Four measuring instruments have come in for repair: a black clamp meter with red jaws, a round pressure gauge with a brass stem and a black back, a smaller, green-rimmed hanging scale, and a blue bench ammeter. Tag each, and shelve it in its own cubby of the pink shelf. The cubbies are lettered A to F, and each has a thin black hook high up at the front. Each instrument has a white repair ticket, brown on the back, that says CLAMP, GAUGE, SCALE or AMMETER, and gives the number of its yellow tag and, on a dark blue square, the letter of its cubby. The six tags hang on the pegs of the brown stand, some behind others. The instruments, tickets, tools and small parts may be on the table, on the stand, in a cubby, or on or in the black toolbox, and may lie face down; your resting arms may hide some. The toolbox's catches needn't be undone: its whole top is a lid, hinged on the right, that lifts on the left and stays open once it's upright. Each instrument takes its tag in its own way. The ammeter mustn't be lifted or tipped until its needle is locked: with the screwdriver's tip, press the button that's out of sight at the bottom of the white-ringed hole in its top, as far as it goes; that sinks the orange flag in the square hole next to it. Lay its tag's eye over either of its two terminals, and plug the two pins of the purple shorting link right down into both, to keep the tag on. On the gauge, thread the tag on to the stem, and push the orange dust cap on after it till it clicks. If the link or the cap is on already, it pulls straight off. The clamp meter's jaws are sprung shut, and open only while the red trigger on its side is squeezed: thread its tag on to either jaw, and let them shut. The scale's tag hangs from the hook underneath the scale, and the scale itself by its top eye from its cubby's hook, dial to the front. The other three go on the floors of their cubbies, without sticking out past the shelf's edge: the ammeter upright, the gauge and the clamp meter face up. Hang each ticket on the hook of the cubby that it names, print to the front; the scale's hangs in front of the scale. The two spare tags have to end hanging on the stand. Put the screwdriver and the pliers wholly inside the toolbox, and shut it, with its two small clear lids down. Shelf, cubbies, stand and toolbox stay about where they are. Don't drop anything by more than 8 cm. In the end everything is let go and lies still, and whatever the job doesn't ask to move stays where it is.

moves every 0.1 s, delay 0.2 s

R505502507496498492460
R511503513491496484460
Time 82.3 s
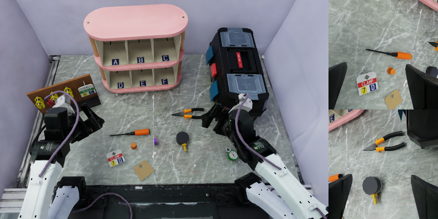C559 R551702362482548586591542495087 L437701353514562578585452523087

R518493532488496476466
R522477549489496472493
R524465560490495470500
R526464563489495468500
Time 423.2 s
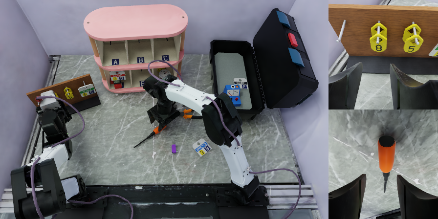C559 R497735368499600499566500425044 L394709377459520589591500542039

R504516500
R505515499
R506515498499500499500
R507516497
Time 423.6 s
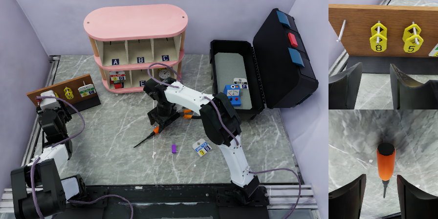C559 R497738368499600499566500425044 L394709377459520589591500542039

R507513497
R506511498
R506509498
R505508499
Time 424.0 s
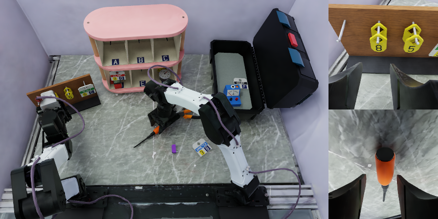C559 R498740368499600499566500425044 L394709377459520589591500542039

R506508498
R506507498
R506506499
R503503500
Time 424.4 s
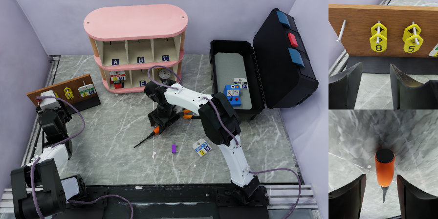C559 R498741367500600498566499425044 L394709377459520589591500542039

hold
hold
hold
R501500500500500499460
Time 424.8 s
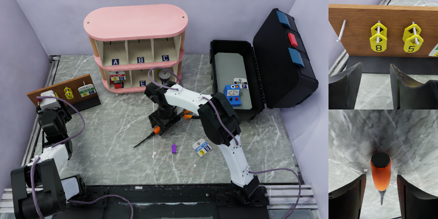C559 R498742367500600498566499425044 L394709377459520589591500542039

R501500500500500499460
R500500501500500499468
R500500501500500499476
R500500501500500499476
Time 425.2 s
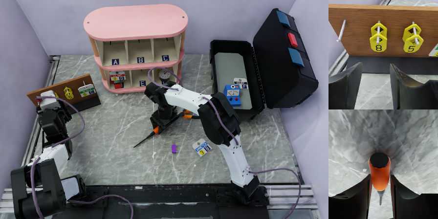C559 R499742366500600498566498425025 L394709377459520589591500542039

R500500501500500499476
R508488499500499495490
R517477497500497491490
R524457501504494490490
R527439506508491491490
R530423515516489493490
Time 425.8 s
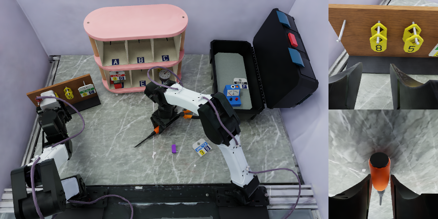C559 R501740367505600498567495426025 L394709377459520589591500542039

R532409525523488495490
R538403532528488495490
R543405536530488493490
R547411538532488491490
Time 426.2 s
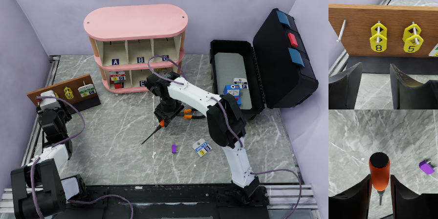C559 R509718372511598517575503434025 L394709377459520589591500542039

R549415539533487489490
R553418536534487488490
R555417536535486488490
R555421535536485489490
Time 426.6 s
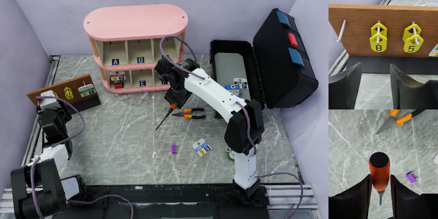C559 R520701381515591539583510445025 L394709377459520589591500542039

R555426533535483489490
R553431536537480489490
R550433540540478489490
R552434543544478487490
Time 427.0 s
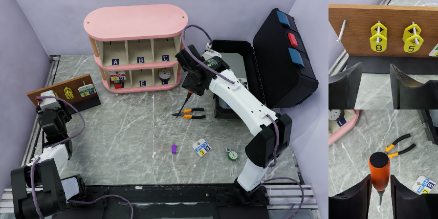C559 R536683387514575564591515462025 L394709377459520589591500542039

R552431546547478486490
R544435544546479487490
R535437541544480488490
R523442534540482491490
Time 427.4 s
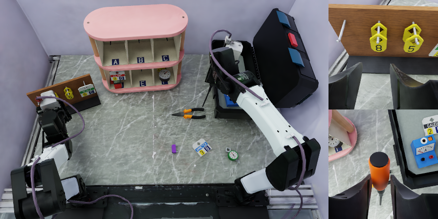C559 R557675397511552585598510481025 L394709377459520589591500542039

R516445527536483494490
R512447521533485496490
R510448516531487497490
R509451512529488497490
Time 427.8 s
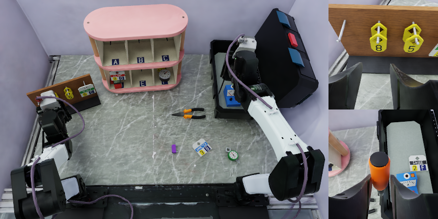C559 R567672405504532595600504494025 L394709377459520589591500542039

R509453510528489497490
R511457509527489497490
R513459509527490497490
R522469512524494497490
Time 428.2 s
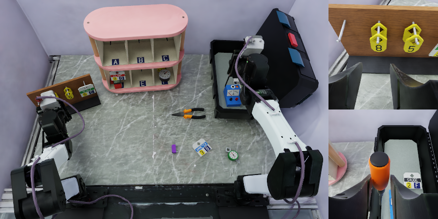C559 R573669409498517599600502502025 L394709377459520589591500542039

R531479515521498497490
R524491513516498498490
R513498508514497498490
R499503502511495498490
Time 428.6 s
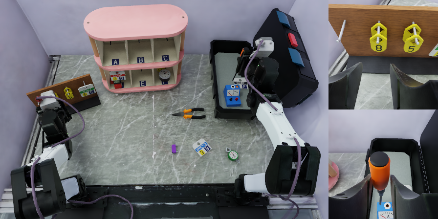C559 R583673413500510600600501500025 L394709377459520589591500542039

R494506500508495498490
R496496500509496498490
R497486500510497499490
R497476500511497499490
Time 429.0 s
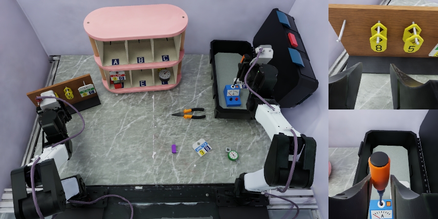C559 R583682413498513599600501502025 L394709377459520589591500542039

R497474500511497499490
R497475500511497499490
R497475500511497499490
R498476500510498499490
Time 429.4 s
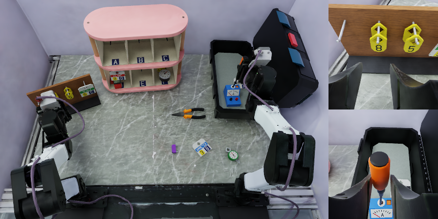C559 R582681414497511599600501503025 L394709377459520589591500542039

R499479499508499499490
R500482499506499499490
R501487499505500499490
R501492499
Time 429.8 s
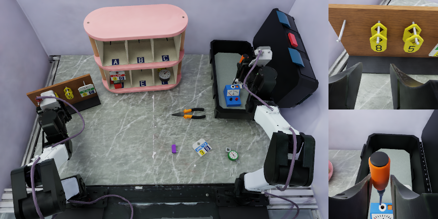C559 R582678414495505600600500505025 L394709377459520589591500542039

R501497499
hold
R500503500
R500503500
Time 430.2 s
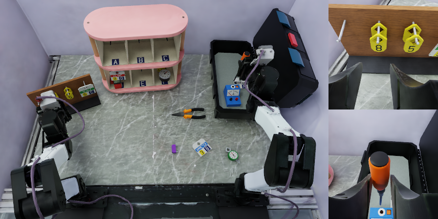C559 R582675414495501600600499505025 L394709377459520589591500542039

R500504500
R500504500
R500504500
R500503500
R500503500
R500503500
R500503500
R500503500
R499503500
R500502500
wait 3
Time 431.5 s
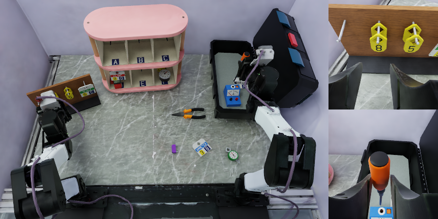C559 R582676414495502600600499505025 L394709377459520589591500542039

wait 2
R500499499502500500490
R501498498504500500490
R501501497504500500490
R502500497506500500490
R503498497507500500490
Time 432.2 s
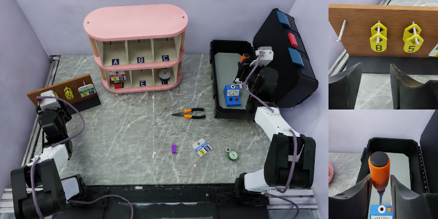C559 R582678413495504600600499505025 L394709377459520589591500542039

R503497498507500500490
R502497498506500500490
R501498499505500500490
R501500499503500500490
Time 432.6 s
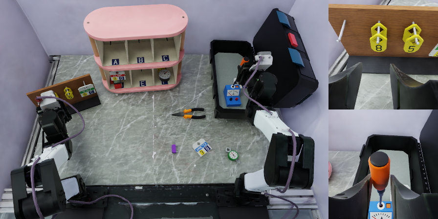C559 R583680411496502600600499504025 L394709377459520589591500542039

R501502500
R502500500
R502499501
R501497502
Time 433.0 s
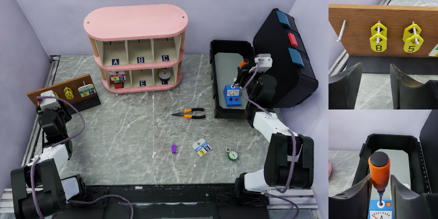C559 R583682411496501600600499504025 L394709377459520589591500542039

R501498502
R501497502
R501498502
R501499502
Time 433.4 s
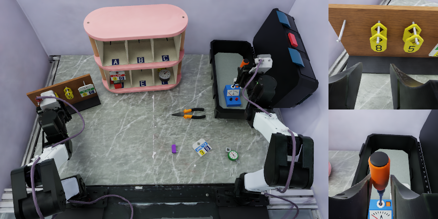C559 R583682411496501600600499504025 L394709377459520589591500542039

hold
hold
hold
hold
